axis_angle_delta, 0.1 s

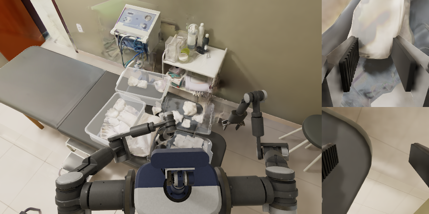R 453 -412 117, -4 2 -100, -2 -100 -2, 75. L 392 51 71, 22 17 -96, 43 -90 -6, 32. Camera -134 47 1276, 56 0 -83, -3 -100 -2

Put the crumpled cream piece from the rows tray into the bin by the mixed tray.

right position: 0.0 0.0 0.0
left position: 3.1 -1.4 4.2; rotation: 0.08 -0.55 -0.83 6.9; gripper: 0.0
